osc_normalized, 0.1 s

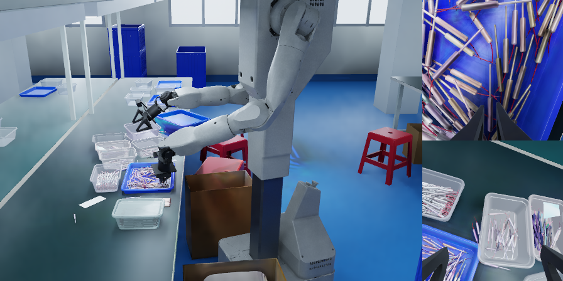R 604 -293 229, 79 -10 -61, 2 -98 18, 89. L 543 -26 31, 3 -41 -91, -100 -8 1, 12. Base. Camera 925 1701 872, -32 -88 -34, -94 34 0

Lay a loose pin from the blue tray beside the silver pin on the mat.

[0.000, 0.000, 0.000, 0.000, 0.000, 0.000, -0.98, -0.001, -0.004, -0.015, 0.000, 0.000, 0.000, 0.73, 0.000, 0.000, 0.000]
